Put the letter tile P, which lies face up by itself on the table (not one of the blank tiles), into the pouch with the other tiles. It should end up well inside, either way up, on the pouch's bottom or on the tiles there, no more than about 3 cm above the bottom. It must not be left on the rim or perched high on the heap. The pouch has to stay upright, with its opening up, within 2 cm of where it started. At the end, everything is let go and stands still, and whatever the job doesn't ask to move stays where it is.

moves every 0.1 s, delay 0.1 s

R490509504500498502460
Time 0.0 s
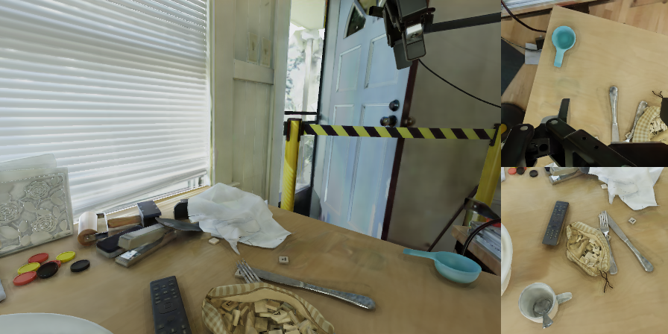C514 R558486346529595490460503408088e654402327

R480518509501496504460
R472529512501495504460
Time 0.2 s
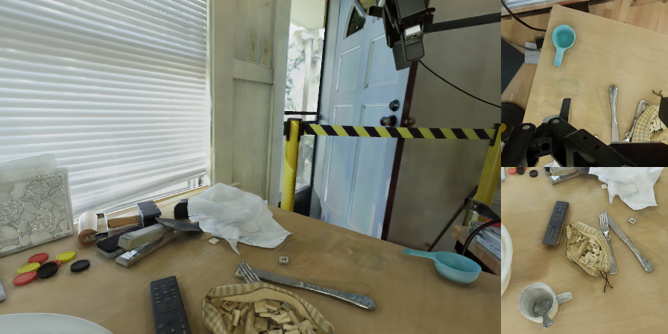C514 R557486346528595491461503408081e653402327

R470536515501495504466
R470538516501495503476
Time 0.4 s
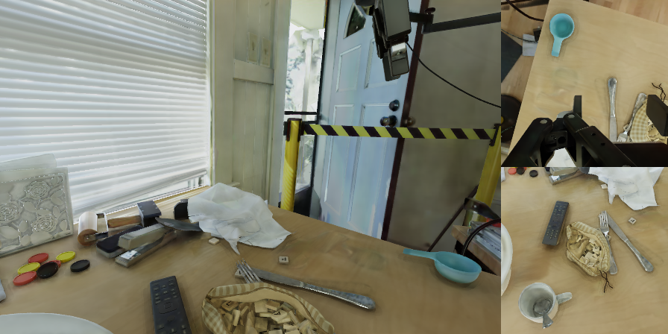C514 R553490348526596492462502407061e650402328

R471540516501495503485
R472540516501494504494
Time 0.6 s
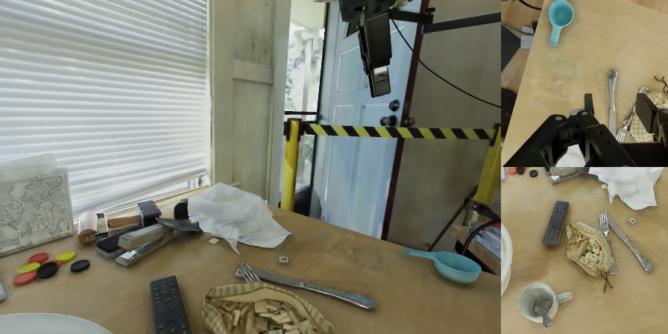C514 R547497350524597493465502406042e645401329

R473539516501494504500
R474539516501495504500
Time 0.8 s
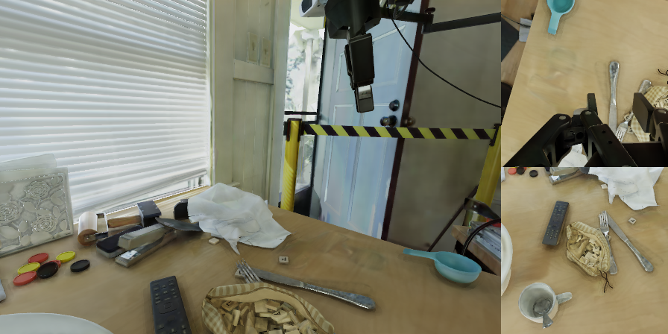C514 R544502351523597493466501406042e641402330

R475540516501495504500
R476540516501495504500
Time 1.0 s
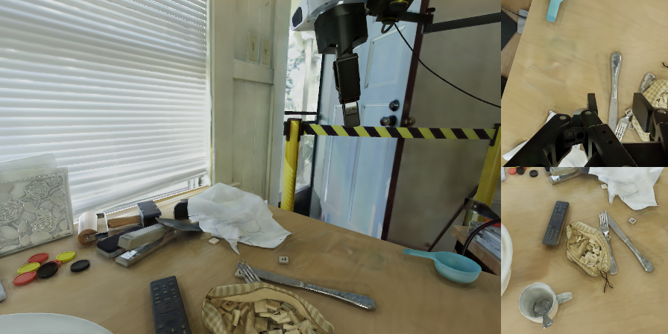C514 R540508353521598494468501405041e637402331

R477541515501495504500
R478542515501494504500
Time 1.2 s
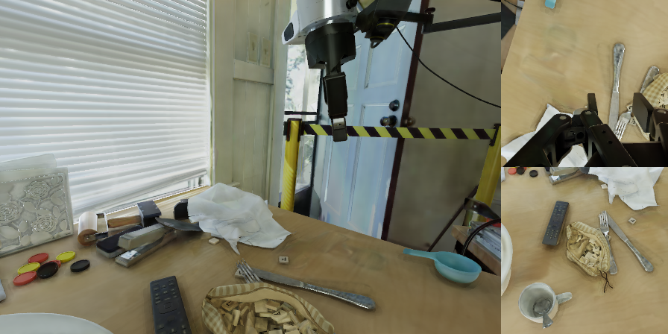C514 R537514354519598495470500405041e633403333

R478542514501494504500
R479543514501495504500
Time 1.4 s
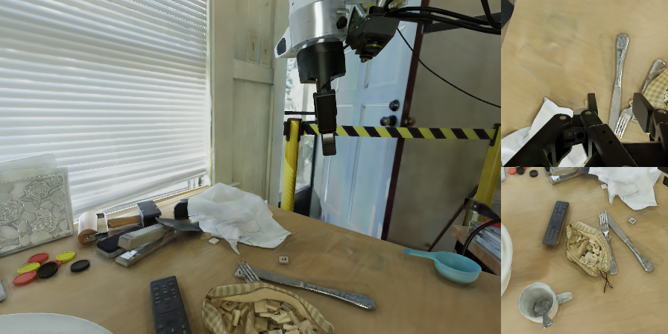C514 R533520356517598495472500404041e628404334

R480544514501495504500
R481544514501495504500
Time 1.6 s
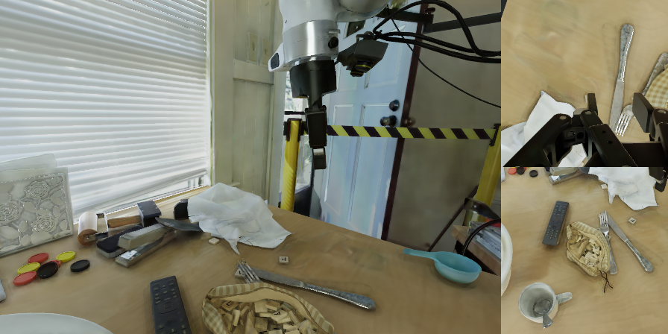C514 R530527357515599496474500403041e623405335

R481544513501494504500
R482545513502494504500
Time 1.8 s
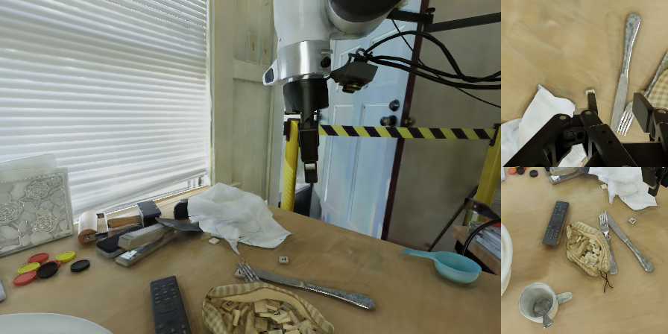C514 R527534358513599496476499403041e619407336

R482544512502494504500
R483545512501495504500
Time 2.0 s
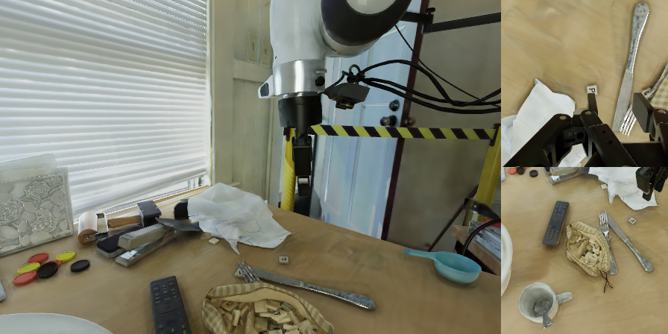C514 R524542360511599497479500402041e613409338

R484546511501495504500
R484545512501495504500
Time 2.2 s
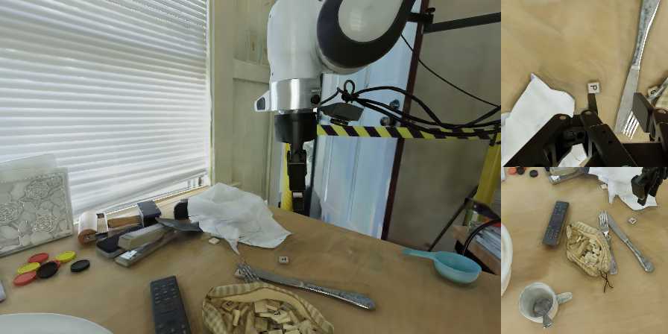C514 R522549361509600498481499402041e609412339

R485544511501494504500
R487540510501495504500
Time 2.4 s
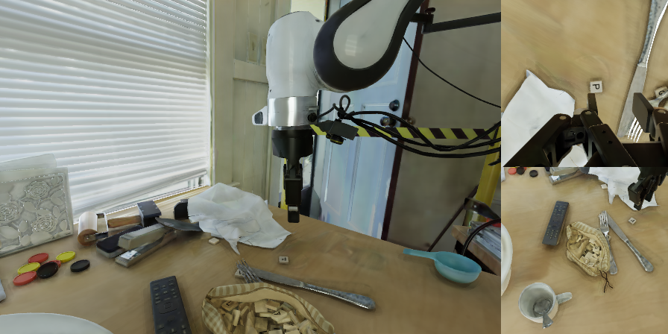C514 R521554361507600498483499402041e606414340

R488534509501495504500
R489526508502496503500
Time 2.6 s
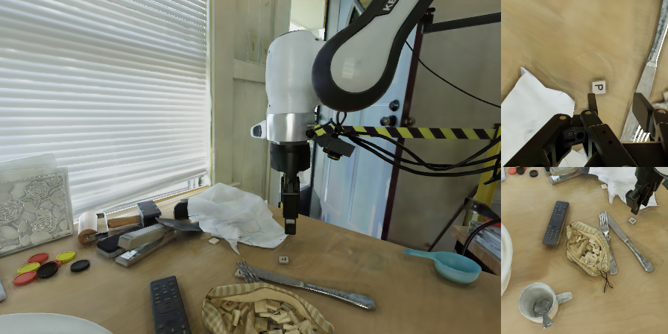C514 R520560362506600498485499401041e602416342

R490521507502496503500
R491516507501496503500
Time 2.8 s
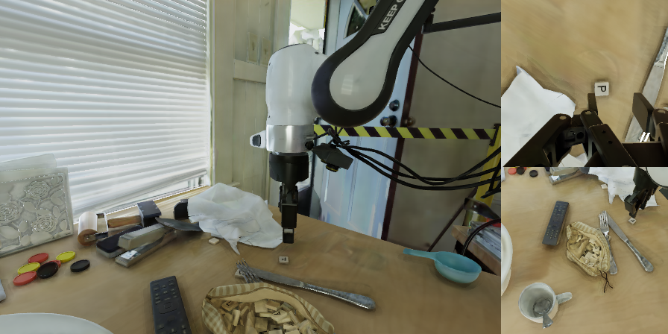C514 R519565362504600499486499401041e599418343

R492514506501496503500
R493512506501496503500
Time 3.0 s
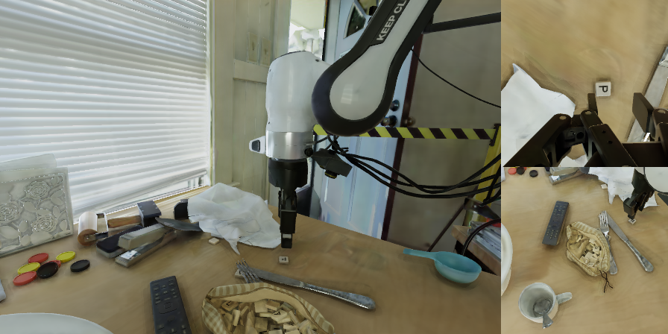C514 R519567363503600499488499401041e598420343

R494511505501496503500
R495509505501497503500
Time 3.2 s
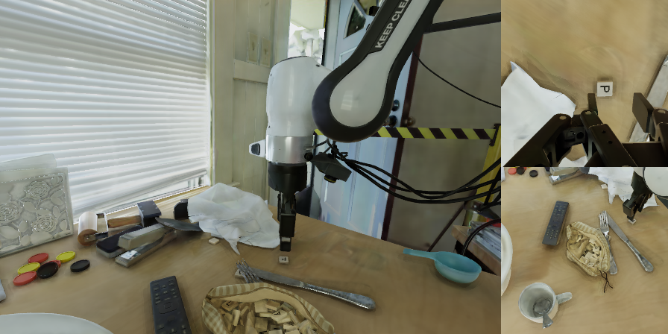C514 R518569363502600499489500401041e596421343

R496509505501497502500
R497509504
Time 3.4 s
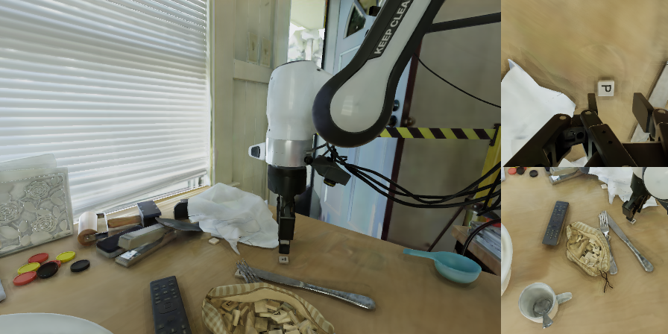C514 R518570363501600500490500401041e596421344

R498506504
R498504504
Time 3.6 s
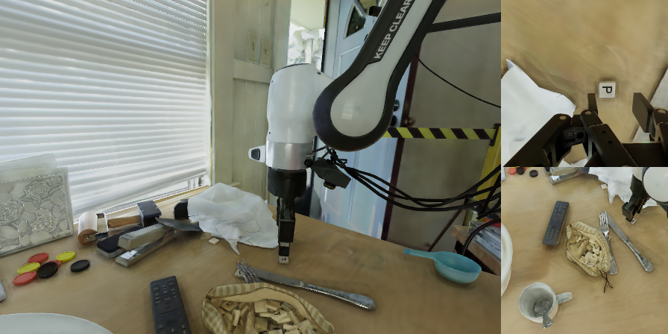C514 R518572363501600500490500400041e595422344

R497501504
R497500504
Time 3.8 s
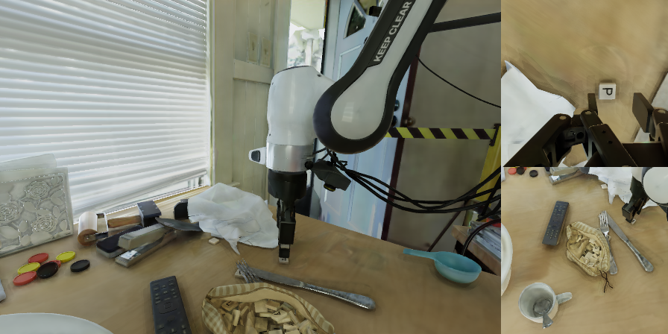C514 R518572363501600500490500400041e595422344

R497500504
R497500504
R497500504
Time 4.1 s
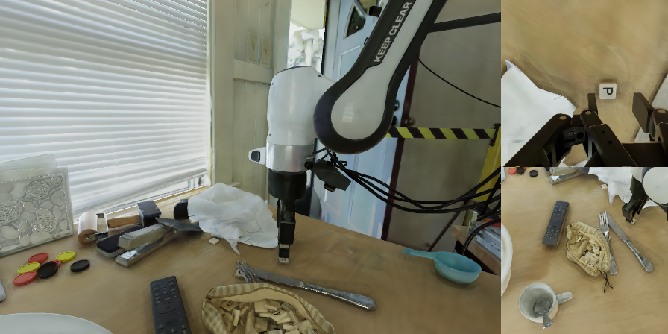C514 R517572363500600500491500400041e595422344

R498500503
R498500501
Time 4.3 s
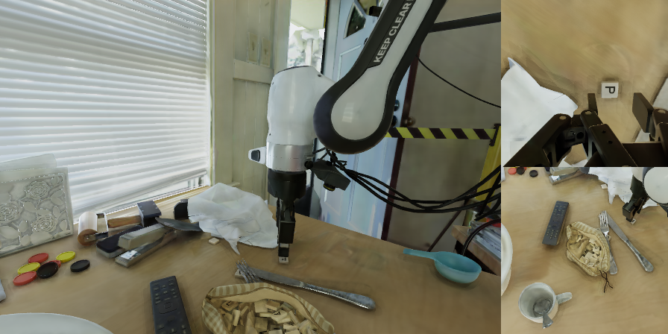C514 R517572364500600500491500400041e595422344

hold
hold
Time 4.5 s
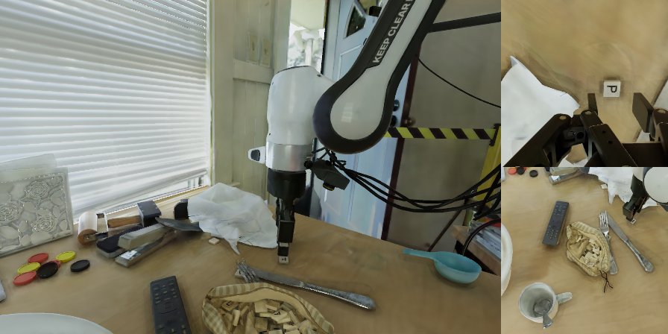C514 R517572364500600500492500400041e595423344

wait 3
R501503499
R503505498
R503505498
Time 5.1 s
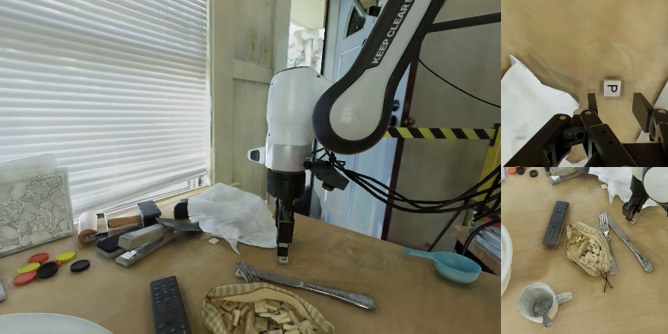C514 R517573364500600500492500400041e594423345

R504507498
R505507498
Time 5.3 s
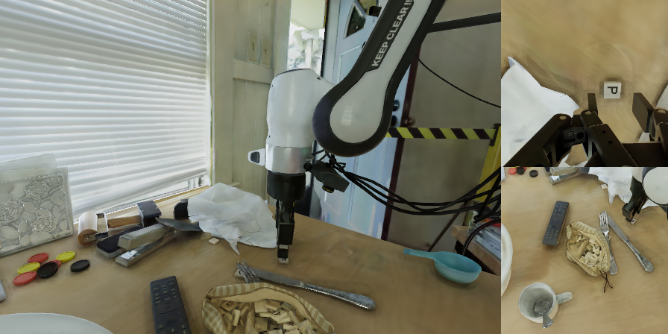C514 R517574364500600500492500400041e594423345

R505506498
R504507498
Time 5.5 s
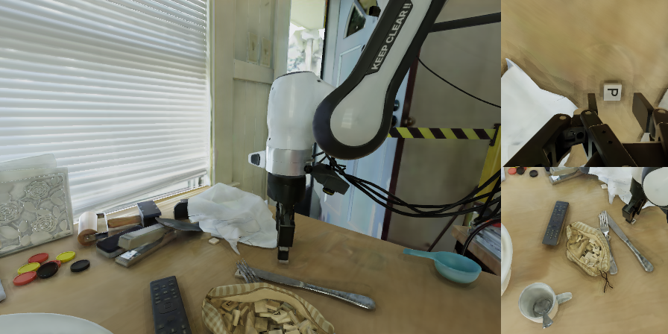C514 R517575364500600500492500400041e593424345

R504507499
R504506499
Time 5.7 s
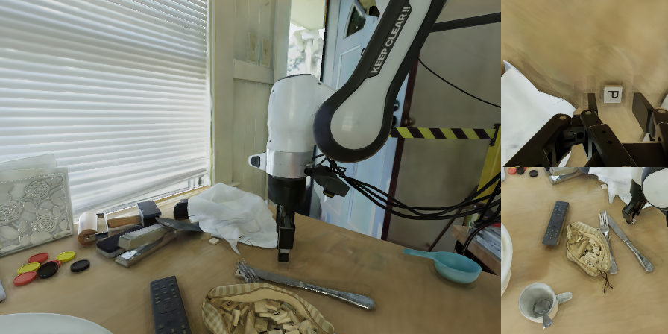C514 R518576364500600500492500400041e593424345

R503507499
R503508499
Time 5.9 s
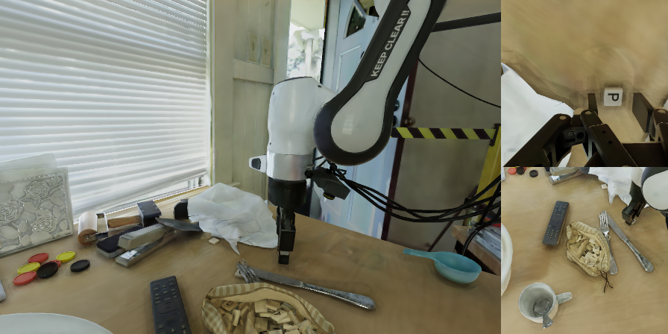C514 R518577364500600500492500400041e592425345

R502507500
R502508500
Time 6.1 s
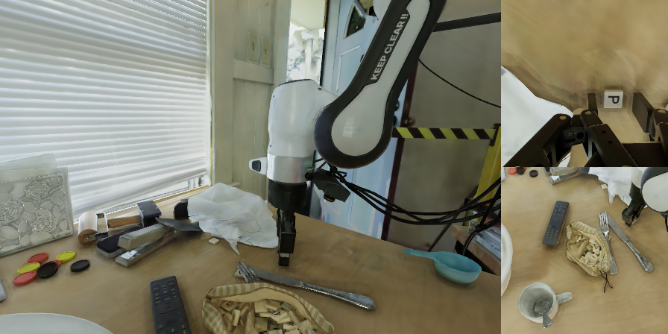C514 R518578364500600500492500400041e592425345

R501508500
R501509500
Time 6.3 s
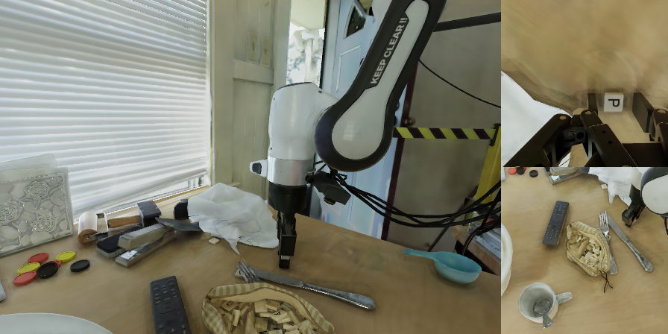C514 R518579364500600500492500400041e591426345

R500500500
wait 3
R500499500500500500460
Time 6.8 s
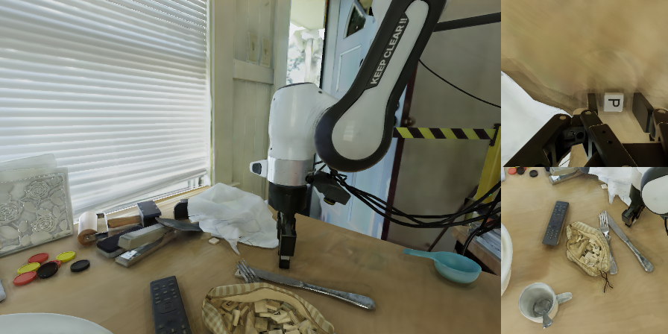C514 R518579364500600500492500400041e591426346

R500498500500500500460
R501498500500500500460
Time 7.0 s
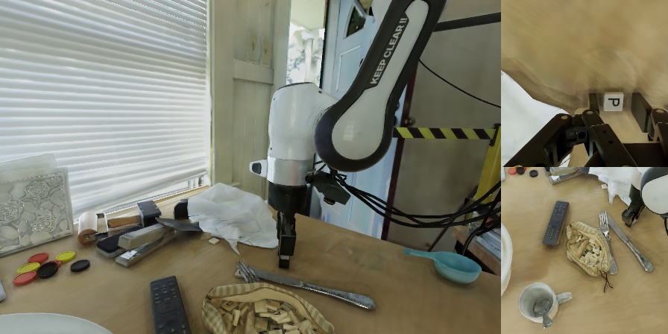C514 R518579364500600500492500400034e591426345

R502499500500500500470
R503500500500500499480
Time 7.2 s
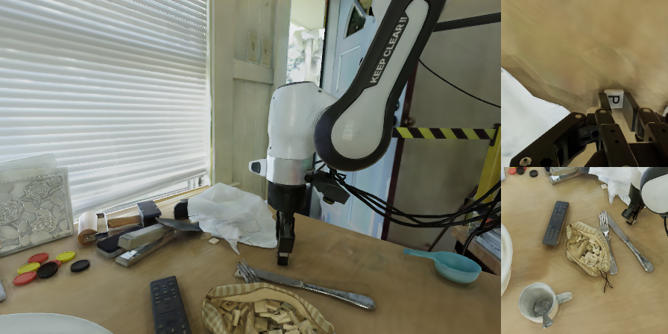C514 R517578363499600500492500400018e591426345

R503500500500500499482
R503500500500500499482
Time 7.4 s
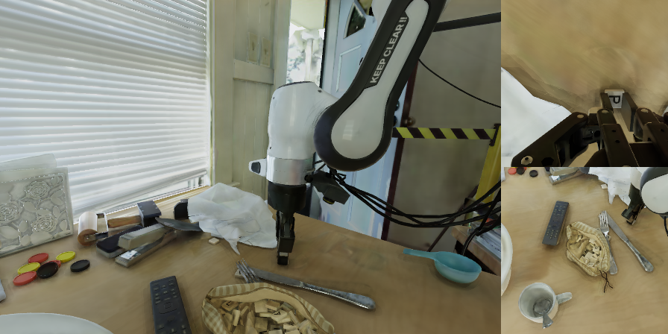C514 R517578363499600500492500400017e591426345

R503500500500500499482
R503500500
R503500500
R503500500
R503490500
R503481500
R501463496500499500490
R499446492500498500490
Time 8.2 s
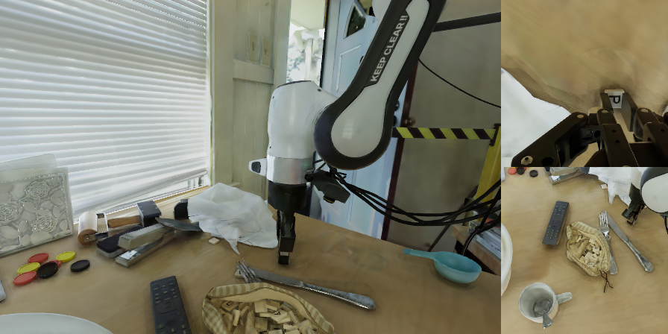C514 R518577363500600500492500400017e592425345

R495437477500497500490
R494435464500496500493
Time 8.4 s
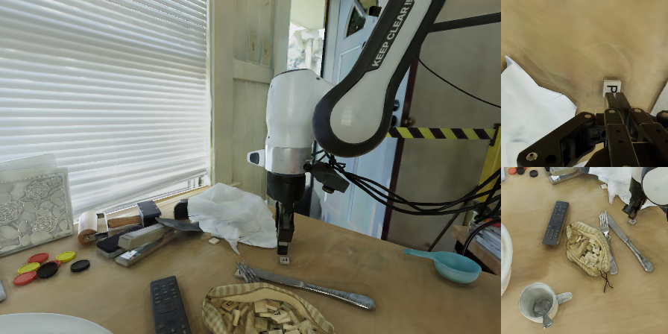C514 R516569363501600500493500400000e596421343

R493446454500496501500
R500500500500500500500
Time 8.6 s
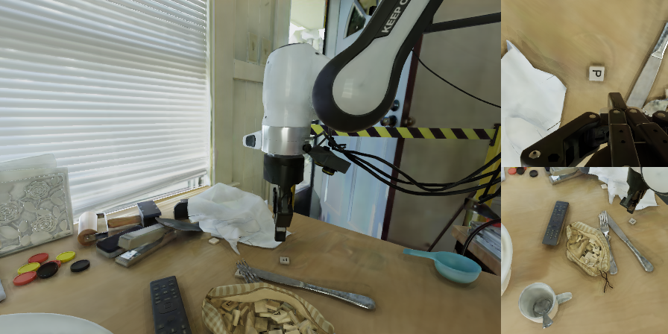C514 R514562358500600500496500400000e599418342

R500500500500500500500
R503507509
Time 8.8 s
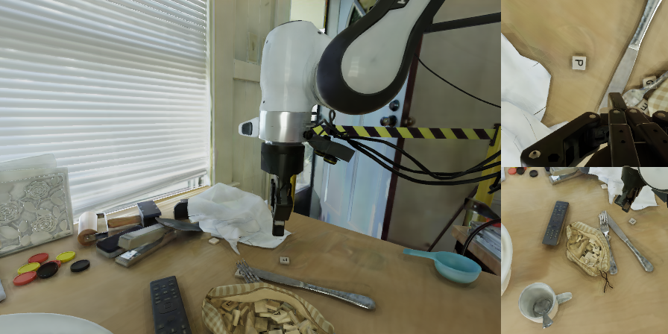C514 R514559355500600500497500400000e601417340

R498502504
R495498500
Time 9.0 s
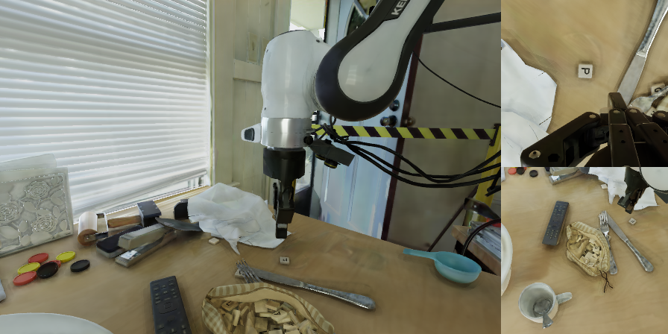C514 R515561357502600500496500400000e600417341

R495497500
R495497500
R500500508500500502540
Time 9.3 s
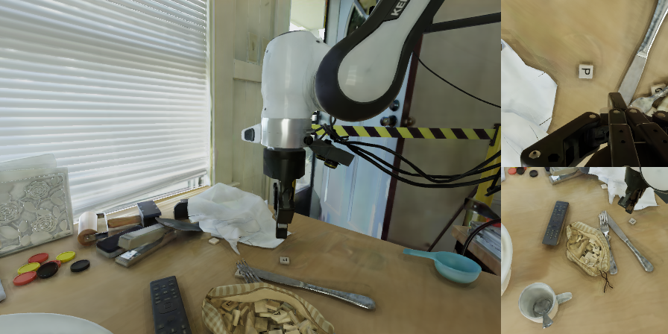C514 R515561357502600500496500400000e600417341

R505502516500501502540
R507510519500502502540
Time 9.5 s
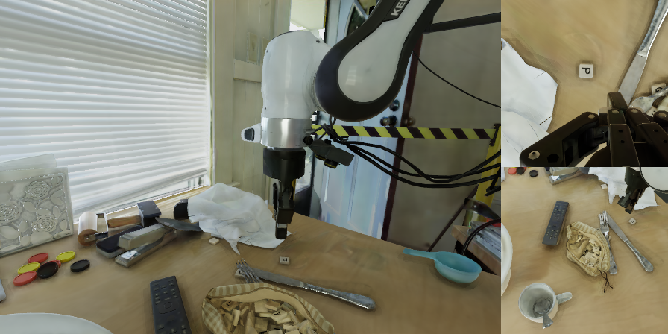C514 R515561357501600500496500400006e600417341

R509517518500502502531
R508521513500502502522
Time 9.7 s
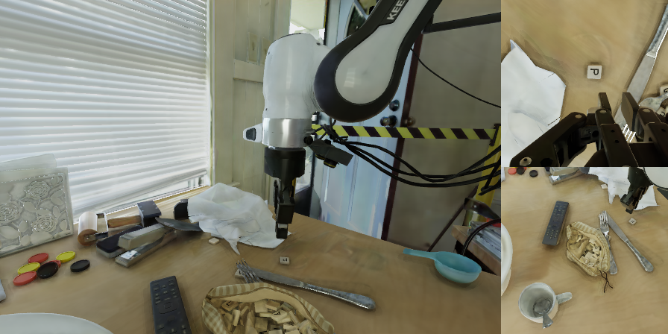C514 R516562360501600500496500400024e600418342

R506520508500501502513
R504517504
